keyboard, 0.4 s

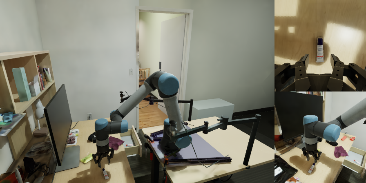R -211 724 785, 0 100 -1, 88 0 48, 48. Camera 813, 0 30 95, 100 0 0

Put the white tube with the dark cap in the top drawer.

> d1 f65 x1
